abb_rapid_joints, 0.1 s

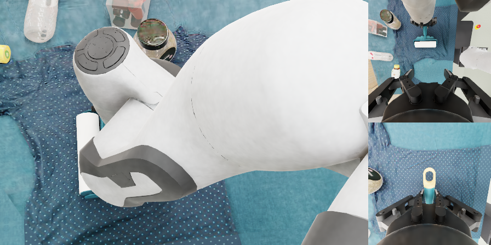R joints 39 13 1 -141 -7 151 89, 362 48 66, 1 -7 -100, -100 -4 0, 27. L joints 0 -40 1 -153 0 113 44, 330 254 307, -1 -2 -100, -100 -4 1, 85. Camera 78 -3 848, 37 -3 -93, -8 -100 0
T_ROB_R: MoveAbsJ [38.9,12.6,1.3,-141.3,-6.9,151.3,89.2], vmax, fine, tool0;
T_ROB_R: g_MoveTo 27.3;
T_ROB_L: MoveAbsJ [-0.1,-40.1,1.0,-153.3,-0.4,112.5,44.1], vmax, fine, tool0;
T_ROB_L: g_MoveTo 85.0;

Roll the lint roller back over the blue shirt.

T_ROB_R: MoveAbsJ [39.0,12.6,1.2,-141.0,-7.2,150.9,89.6], vmax, fine, tool0;
T_ROB_R: g_MoveTo 0.4;
